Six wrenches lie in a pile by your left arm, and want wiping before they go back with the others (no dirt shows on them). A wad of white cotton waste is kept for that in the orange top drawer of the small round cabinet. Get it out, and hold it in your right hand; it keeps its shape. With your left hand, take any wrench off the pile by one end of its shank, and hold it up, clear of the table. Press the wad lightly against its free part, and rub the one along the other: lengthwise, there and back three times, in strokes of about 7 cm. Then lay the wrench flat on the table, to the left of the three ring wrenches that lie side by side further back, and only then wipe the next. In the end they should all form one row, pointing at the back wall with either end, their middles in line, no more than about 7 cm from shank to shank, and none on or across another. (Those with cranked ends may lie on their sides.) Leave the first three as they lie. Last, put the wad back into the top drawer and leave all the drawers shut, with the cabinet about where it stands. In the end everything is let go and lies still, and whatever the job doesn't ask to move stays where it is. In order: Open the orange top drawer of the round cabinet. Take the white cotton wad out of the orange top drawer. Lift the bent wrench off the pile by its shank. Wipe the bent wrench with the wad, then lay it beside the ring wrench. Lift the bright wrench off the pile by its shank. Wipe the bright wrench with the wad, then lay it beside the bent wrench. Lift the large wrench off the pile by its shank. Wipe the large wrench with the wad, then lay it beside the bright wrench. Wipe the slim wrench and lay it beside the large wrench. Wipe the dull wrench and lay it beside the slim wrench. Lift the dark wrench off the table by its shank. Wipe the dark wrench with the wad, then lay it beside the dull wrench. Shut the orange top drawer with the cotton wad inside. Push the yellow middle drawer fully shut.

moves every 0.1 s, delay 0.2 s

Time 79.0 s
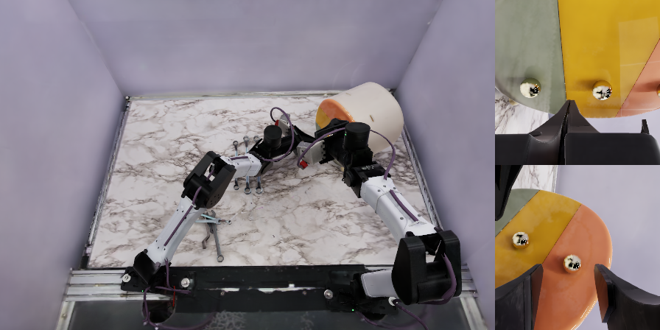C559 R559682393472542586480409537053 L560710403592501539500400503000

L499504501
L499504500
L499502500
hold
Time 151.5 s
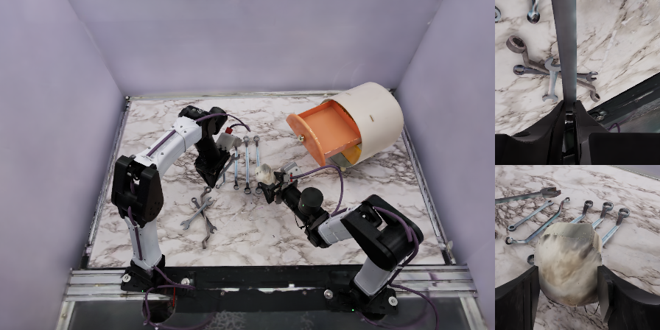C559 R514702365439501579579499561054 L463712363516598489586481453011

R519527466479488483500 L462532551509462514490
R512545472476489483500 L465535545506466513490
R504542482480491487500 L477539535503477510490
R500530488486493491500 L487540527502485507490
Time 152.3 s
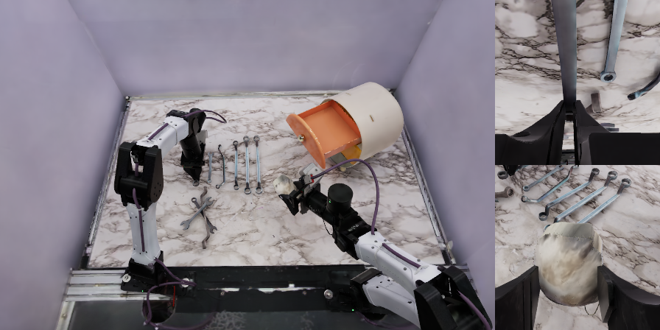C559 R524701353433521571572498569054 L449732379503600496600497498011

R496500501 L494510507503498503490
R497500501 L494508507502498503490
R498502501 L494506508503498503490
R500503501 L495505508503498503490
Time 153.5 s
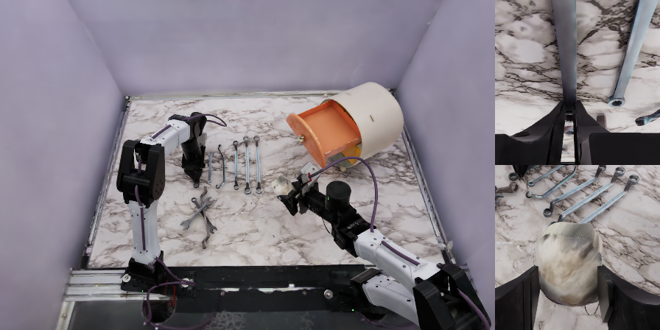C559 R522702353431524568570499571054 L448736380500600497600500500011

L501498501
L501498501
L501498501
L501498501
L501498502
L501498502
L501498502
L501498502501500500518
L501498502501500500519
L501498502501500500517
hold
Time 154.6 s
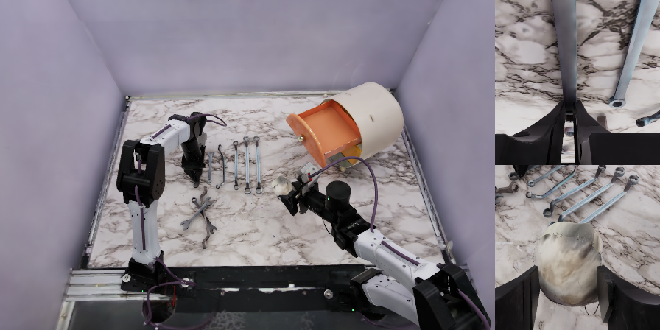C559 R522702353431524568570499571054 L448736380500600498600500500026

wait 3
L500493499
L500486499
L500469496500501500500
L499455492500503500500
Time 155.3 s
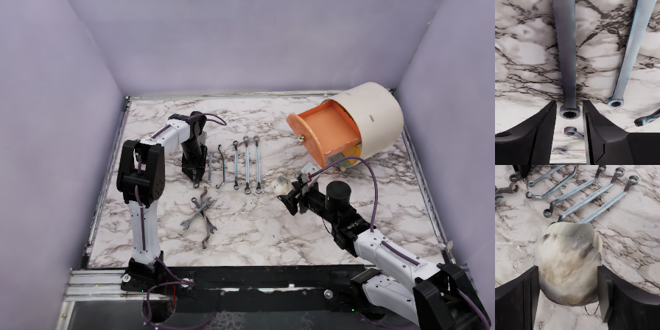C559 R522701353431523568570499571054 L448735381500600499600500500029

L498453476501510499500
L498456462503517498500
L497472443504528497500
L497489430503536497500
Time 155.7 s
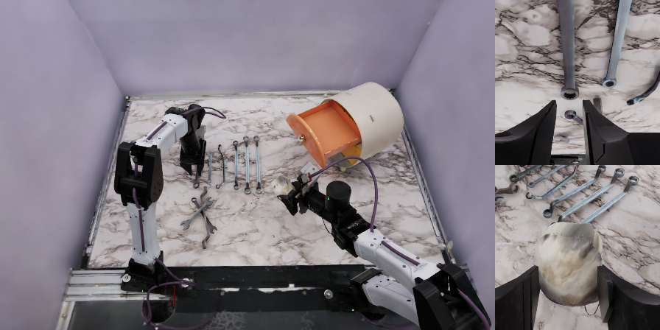C559 R522701353431523568570499571054 L447724381501600504600499497029

L500502424503543495500
L502506427505547493500
L503506437506545491500
L504505445506542490500
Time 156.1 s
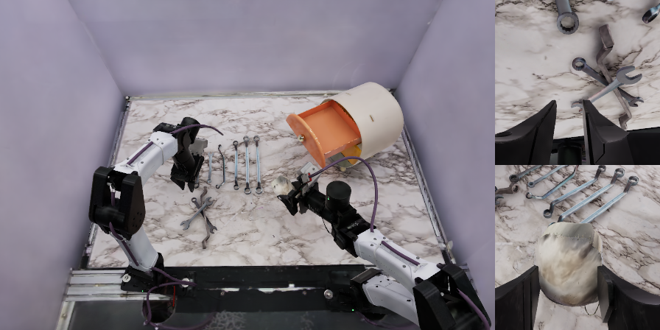C559 R522701353431523568570499571054 L445720357504600505594498466029

L505506461504533491500
L505508471502526493500
L505508483500518496500
L505509489498512497500
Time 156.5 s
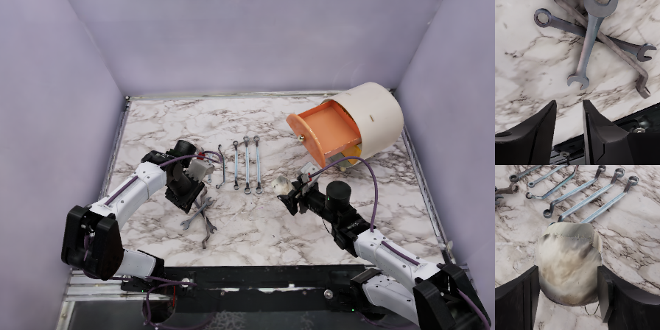C559 R522701353431523568570499571054 L445719343513599510579495439029

L505508492498509498500
L505508492497507498500
L504508492497506498500
L504508492497505498500
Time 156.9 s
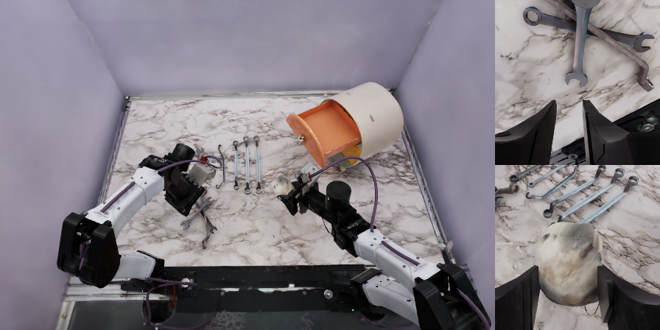C559 R522701353431523568570499571054 L445719343515598510575496434029

L504507492497505498500
L503505494498503499500
L502502498
hold
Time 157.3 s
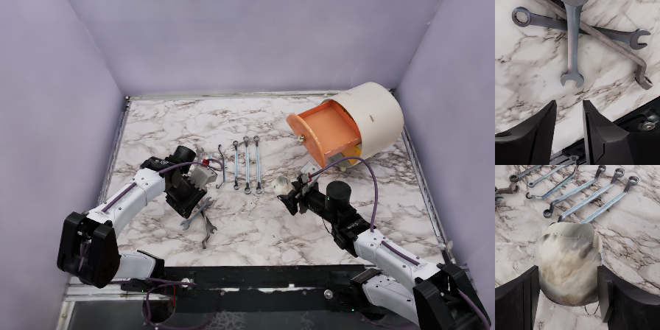C559 R522701353431523568570499571054 L446721341517598507572493431029

hold
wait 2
L502508504502500500500
L504516509503499499500
L504526508
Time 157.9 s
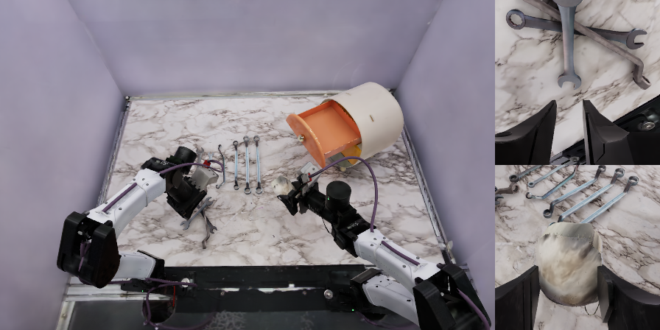C559 R522701353431523568570499571054 L446721341517598507572493431029

L504532507
L503528505501499500500
L503522504
L503515504501498500500
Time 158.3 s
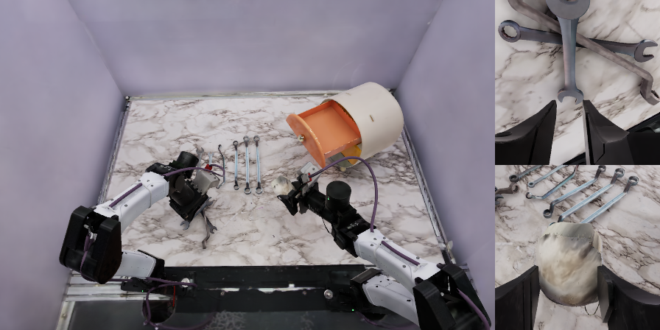C559 R522701353431523568570499571054 L447730341517598506571492430029

L501512502500498500500
L500508501
L500505501
L500502500
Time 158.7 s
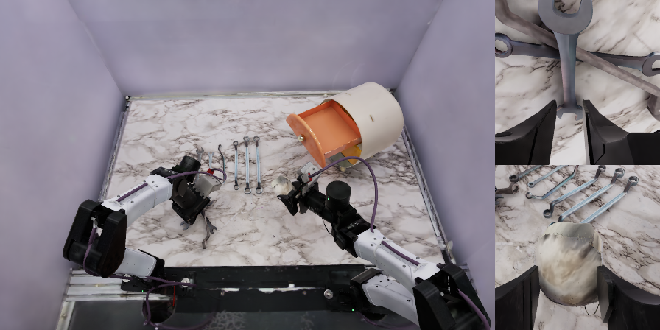C559 R522701353431523568570499571054 L447734341517598506571492430029

hold
hold
hold
L500501499499498501472
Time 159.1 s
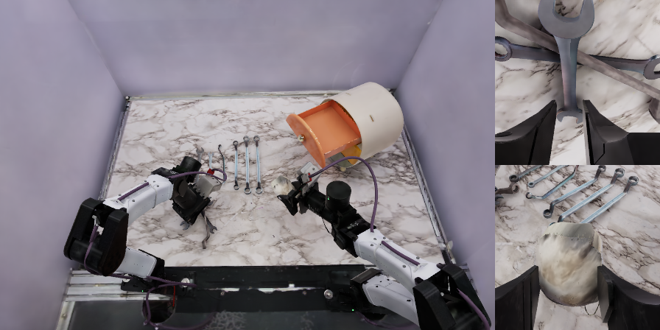C559 R522701353431523568570499571054 L447734341517598507571492430029

L500501500500498501472
L500501500500499501481
L499501500500499501491
L499501500500500501491
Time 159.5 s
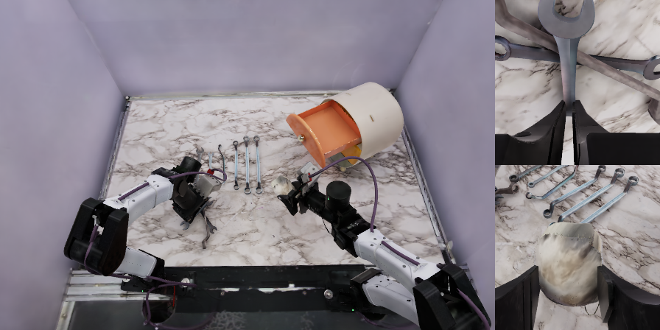C559 R522701353431523568570499571054 L447734341517598507572492431010

L499501500500500501491
L499492500
L499483500
R494500504503500501500 L500460501
R488499508506501502500 L502438503
R473508515511502503500 L517428513498501498491
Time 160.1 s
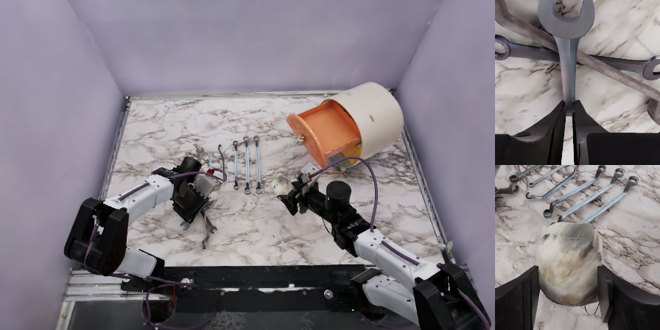C559 R522701353431523569570499571054 L447733340516599505572492431010

R461516520515503503500 L529431517495501498491
R448521524518503504500 L543447518488502498491
R445519528521505505500 L552462516481502499491
R450500531523506506500 L552470514480501498491
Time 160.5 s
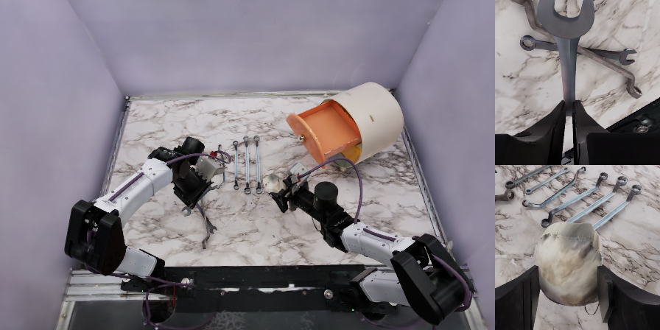C559 R512711358431521569570495571054 L455714349518598506571492430010

R452480533525506508500 L549470514481500497491
R466466527522506509500 L536472506485499497491
R477470518517505507500 L525474499488499497491
R490482508510504503500 L511480491491499498491
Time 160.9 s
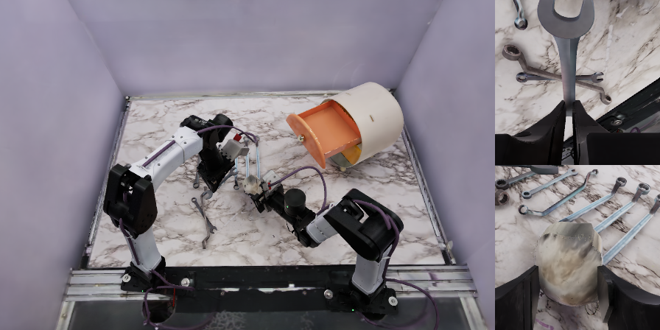C559 R496716366433508574572486568054 L473709359518598491569481430010

R496491502506502501500 L503483488493500499491
R498497499503501500500 L500486490495500498491
R497499497 L501487493496500498491
R497501497 L501488495498500497491
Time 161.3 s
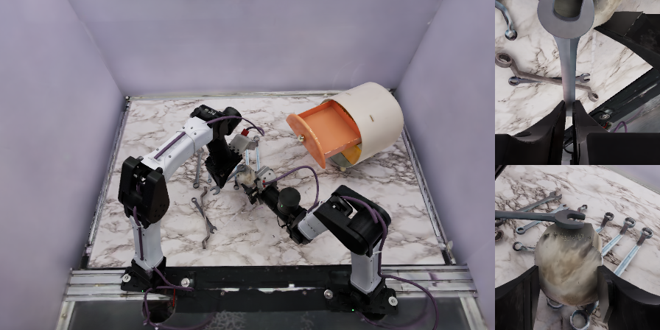C559 R494711369435500576575484564054 L475707358518597485569477432010

R497501497 L502488496498500497491
R497501497 L502489496
R498501497 L501491497
L500495498
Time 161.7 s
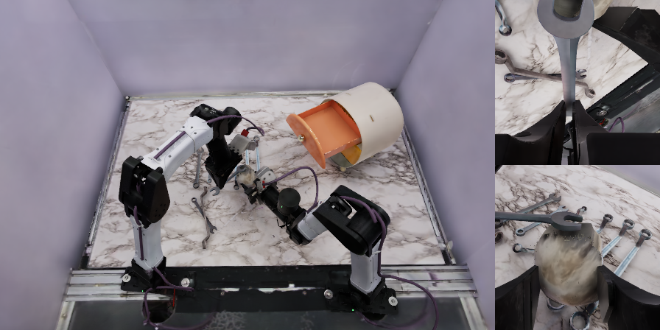C559 R494711369435499576575483564054 L475705357519597483569475432010

L499497499
L499498501
L499498501
L499499502
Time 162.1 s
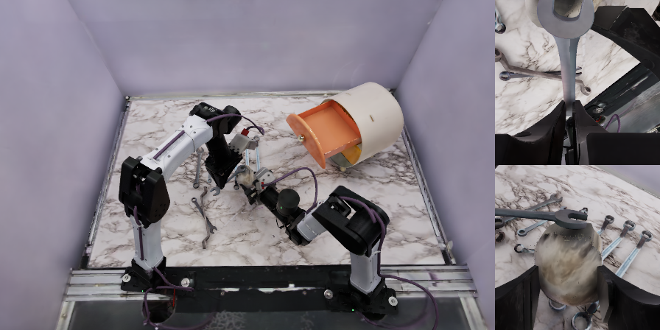C559 R494711368435499576575482564054 L476704356520596482569473433010

L499499502
L499499502
L500499502
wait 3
R501493499
R500485498
R501481498
R501476499
R498478496
R494485493500498500500
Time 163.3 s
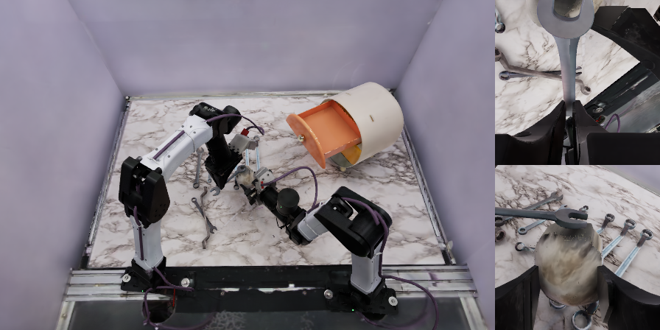C559 R494709368435500576575482564054 L476704356520596482569473433010

R475490476500492500500
R458489459501485501500
R454487455502484502500
R459486460502485502500
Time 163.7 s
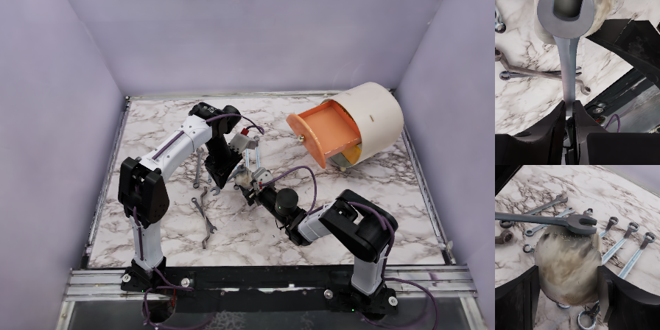C559 R489709362431502572571482568054 L476704356520596483569473432010

R486486489502495502500
R507485512502502502500
R531486537502511502500
R548486554502517502500
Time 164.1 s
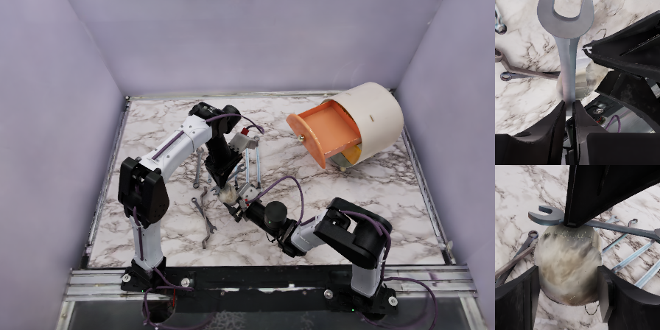C559 R480709352423502564563482576054 L476704357520596483569473432010

R549486553502517502500
R543486544502515502500
R515486515502505502500
R493486494502498502500
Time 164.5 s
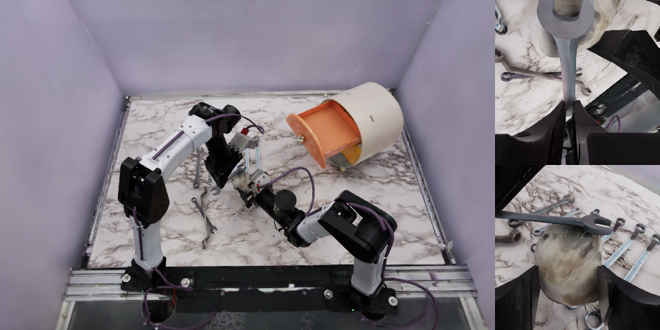C559 R493709367435502576574482564054 L476704357521596483569473432010

R469486471502489502500
R453486455502483502500
R452486453502482502500
R459486460502485502500
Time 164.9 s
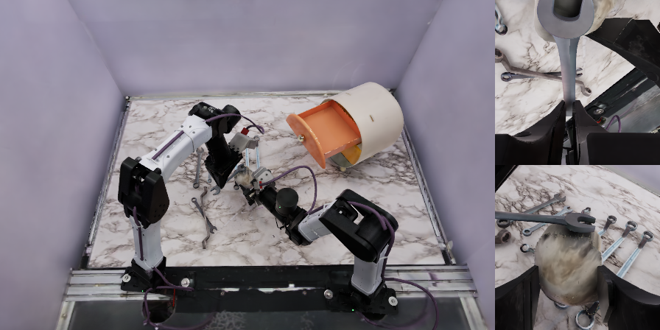C559 R488709362431502572571482568054 L476704357521596483569473432010

R487486489502495502500
R507486511502502502500
R531486536502511502500
R548486553502517502500
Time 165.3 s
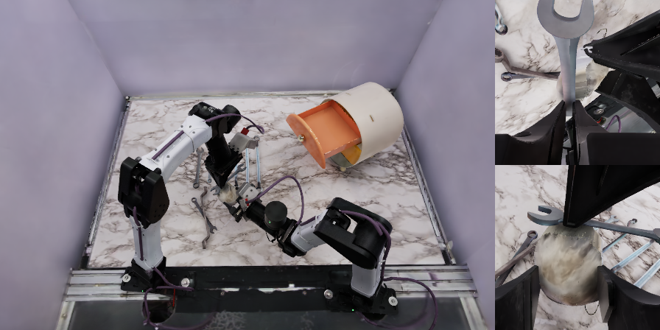C559 R480709352423502564563482576054 L476704357520596483569474432010

R549486553502517502500
R543486544502515502500
R515486516502505502500
R493486494502498502500
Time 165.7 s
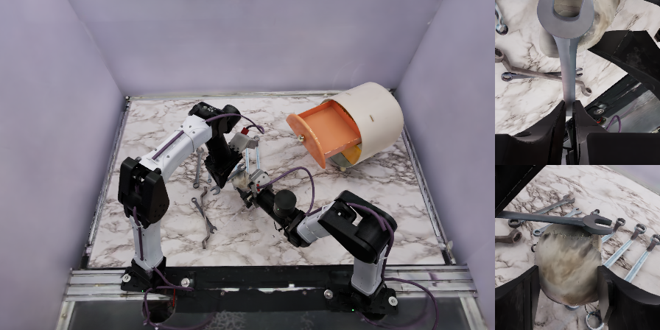C559 R493709367435502576574482564054 L476704357520596483569474432010

R469486471502489502500
R453486455502483502500
R452486453502482502500
R460487460502485502500
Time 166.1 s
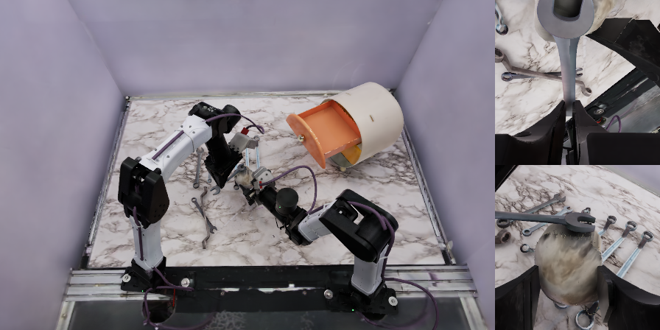C559 R488709362431502572571482568054 L476704357520596483569474432010

R487486489502495502500
R507486511502502502500
R530486536502511502500
R548486553502517502500
